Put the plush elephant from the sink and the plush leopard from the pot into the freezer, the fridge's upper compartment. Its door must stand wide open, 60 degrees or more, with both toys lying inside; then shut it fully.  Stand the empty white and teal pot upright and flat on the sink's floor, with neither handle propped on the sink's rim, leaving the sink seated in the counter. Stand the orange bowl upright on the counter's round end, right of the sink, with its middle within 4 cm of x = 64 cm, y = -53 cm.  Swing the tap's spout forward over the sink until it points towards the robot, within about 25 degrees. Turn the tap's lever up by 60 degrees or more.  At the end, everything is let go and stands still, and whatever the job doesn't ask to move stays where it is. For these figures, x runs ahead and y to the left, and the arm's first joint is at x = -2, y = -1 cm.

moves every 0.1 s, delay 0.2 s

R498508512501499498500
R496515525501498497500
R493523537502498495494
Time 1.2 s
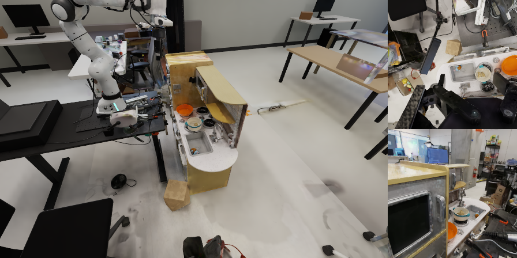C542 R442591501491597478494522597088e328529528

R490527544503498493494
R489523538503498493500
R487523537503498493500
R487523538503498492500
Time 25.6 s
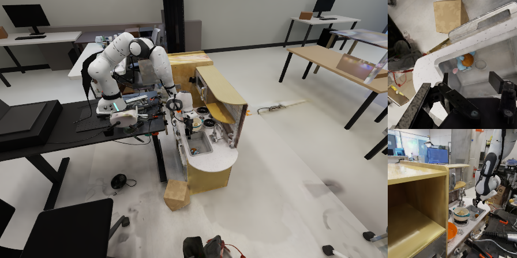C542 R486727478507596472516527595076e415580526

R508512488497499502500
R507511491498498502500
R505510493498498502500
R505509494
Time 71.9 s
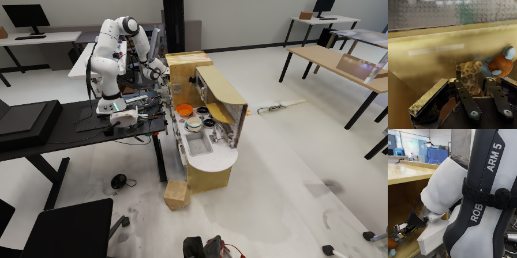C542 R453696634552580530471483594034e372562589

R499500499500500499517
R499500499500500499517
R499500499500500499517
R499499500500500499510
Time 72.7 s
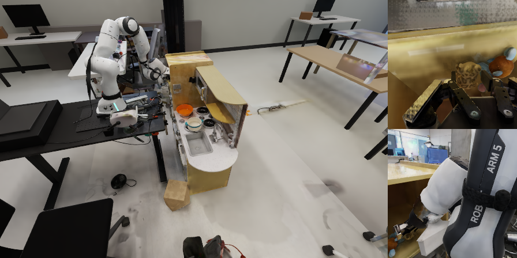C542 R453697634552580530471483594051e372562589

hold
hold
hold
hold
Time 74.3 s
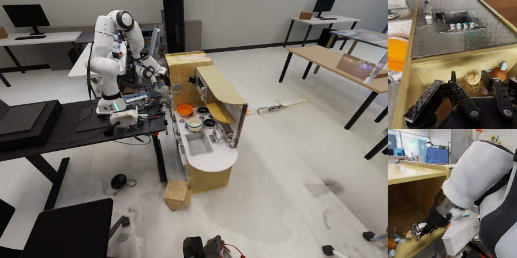C542 R437693621545585527474483595051e367551581

R482492495498497506500
R483492495498497505500
R484492495499496505500
R484492496499496505500
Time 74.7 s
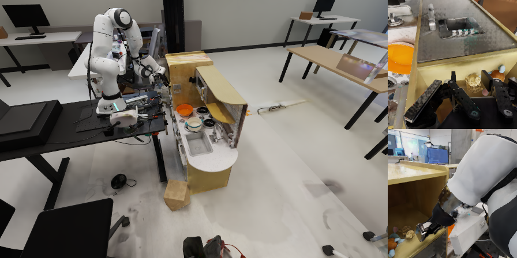C542 R434692619543586526475483595051e366548578

R487493497499497504500
R490493498499497504500
R493493499499497504500
R494494500499497504500
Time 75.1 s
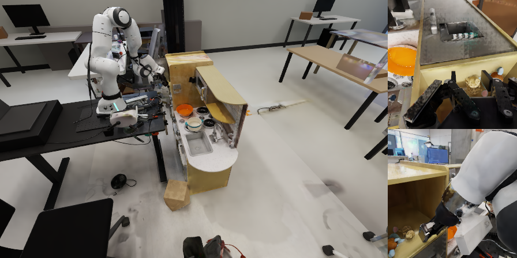C542 R432691618542587527475483595051e365547577

R494494500499497503500
R495494500499498503500
R496495500499498502500
R497495499
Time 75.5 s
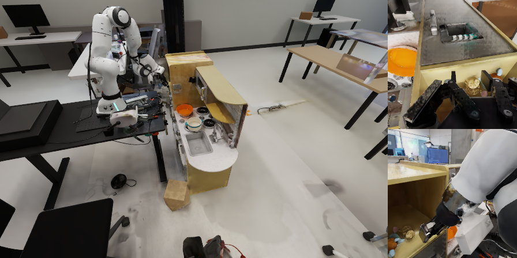C542 R431691618540588526474483595051e365546575

R499497499
hold
hold
R500503500
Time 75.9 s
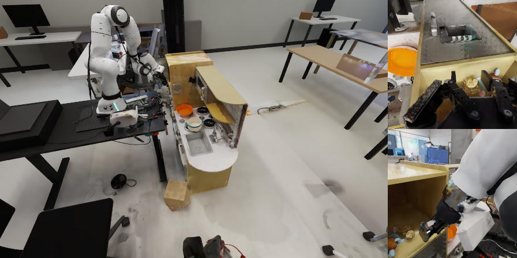C542 R430689618539588527473483595051e364544573

R500503501
R501502501
R501502501
R502502501
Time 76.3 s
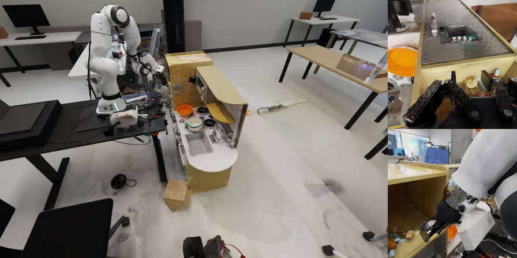C542 R430689618538588526473484595051e364544573

R502502501
R502502501
R502502501
R502502501
R502501501
R502501502
R502500502
R502500502
R502499502
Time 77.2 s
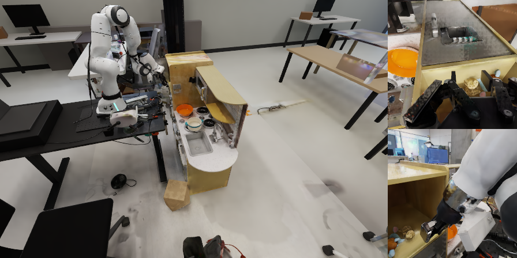C542 R430690618538589526473484595051e364544573

hold
hold
hold
hold
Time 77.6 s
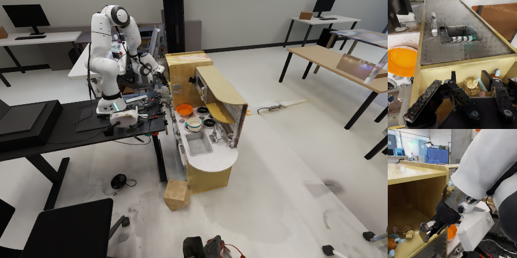C542 R430690618539588526473484595051e364544573

hold
R496491501499501505500
R492481503496502510500
R485464508494499515489
R478446513493496518489
R470432516492492518483
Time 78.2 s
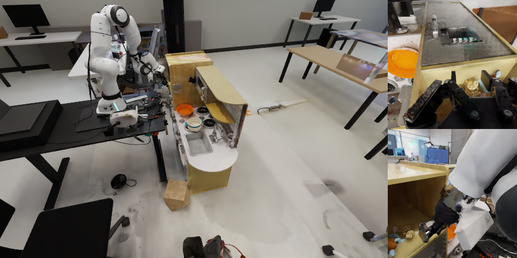C542 R430689619534591522475486596048e362542569

R463426514490488518491
R457427515488489517485
R456429515487492515492
R460430517487494515485
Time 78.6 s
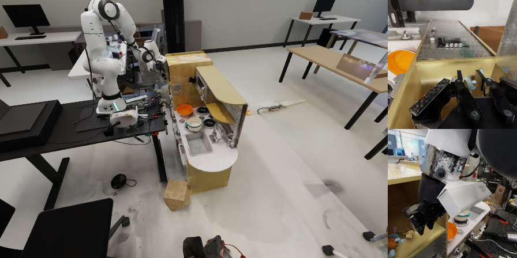C542 R420668627514598514467491594025e353533553

R465431518488495516491
R469432521489495517484
R470432525490495518491
R474445529492494515489
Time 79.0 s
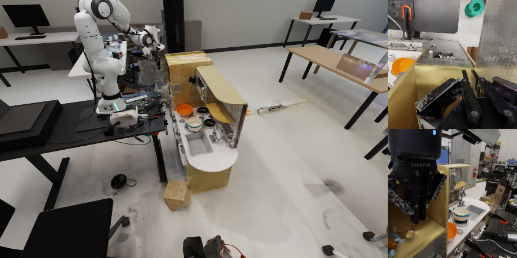C542 R410651633499600505464495593011e351530544

R478458533493495511500
R484473532494495508500
R487488536494496505500
R489497540495497503500
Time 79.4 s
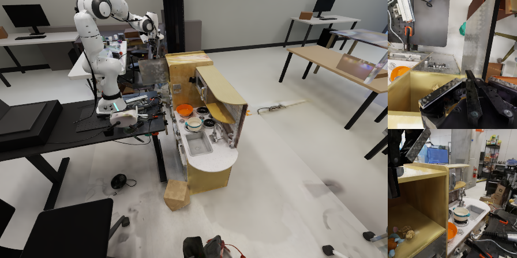C542 R402635643486599500461494592000e350530547

R493501532496498502500
R496512525496499501500
R498520518497500501500
R500528508497500501500
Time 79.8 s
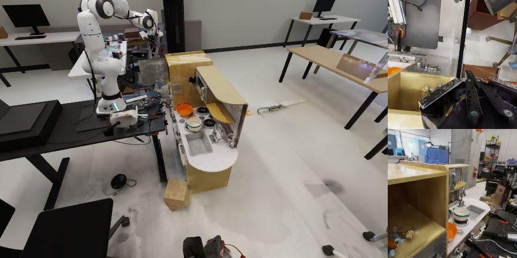C542 R398635654484599498459495591000e349533556

R503533501
R508525486
R511517472500499498500
R514508458502499497500
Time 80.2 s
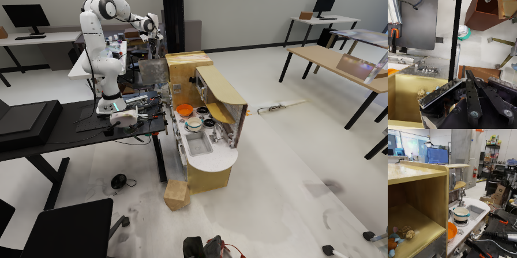C542 R397643656484599495459498591000e350534561

R517501448503499495500
R512496453503499496500
R513494449503499493500
R516494447503498491500
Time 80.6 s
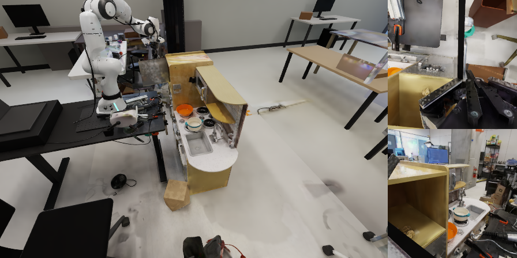C542 R402646647488599496460498591000e350533557

R513495455502499492500
R517496454503500490500
R522496455504501487500
R519497462503501489500
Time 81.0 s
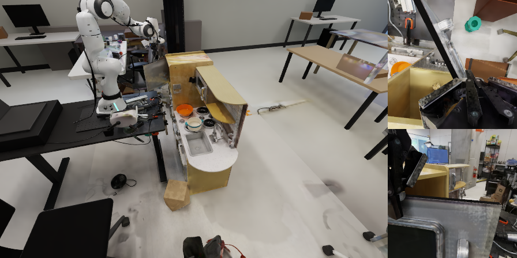C542 R407646638495600498458500591000e350531548

R523497462504501488500
R529497463504501487500
R525497469504501489500
R527497470504501489500
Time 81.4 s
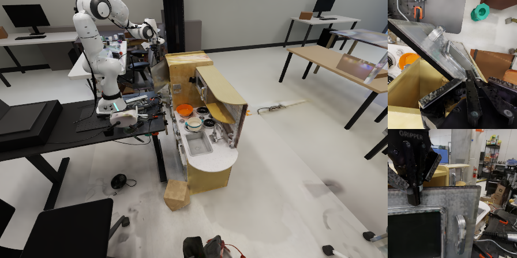C542 R415646630507600501458502591000e350529540

R528496474504501489500
R524496478503502490500
R522496480503502492500
R520496483503503493500
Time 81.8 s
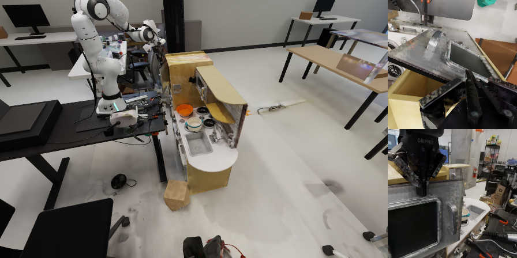C542 R423646625517598504459503591000e350529536

R519496485503503493500
R515497487502502494500
R513497488501502496500
R512497490501501497500
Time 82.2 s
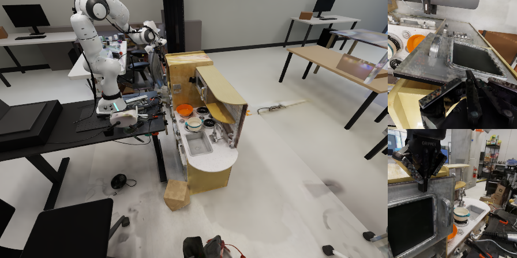C542 R429645623522597506461503592000e350529535

R513497490501501497500
R511498491
R512498491
R513499492
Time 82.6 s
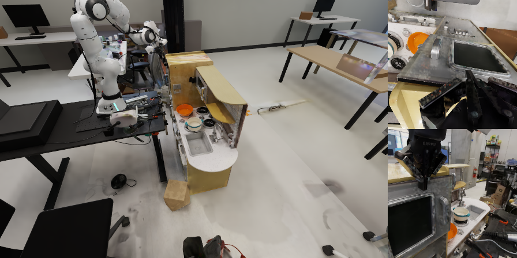C542 R430645622523597507462503592000e350529535

R515499492
R513499493
R512499493
R510498494
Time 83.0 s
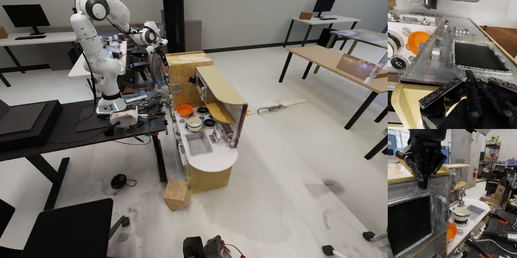C542 R432645622523597507463502593000e351529535

R510498494
R510498495
R510498495
R509498495
R506499497
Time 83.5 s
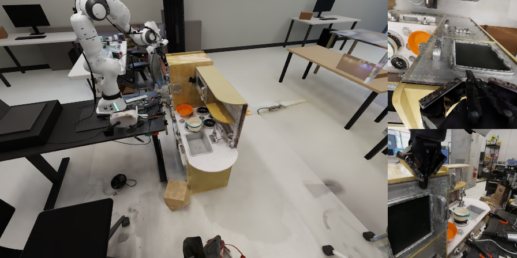C542 R433645621524597507463502593000e351529535

R503499499
R502499499
R502499499
R494499493
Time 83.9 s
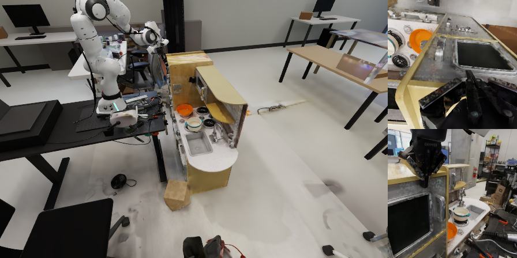C542 R434645620525597507462503592000e351529534

R485499488
R479506475500501501500
R473512465501503502500
R474510469502504503500
R477514468503505503500
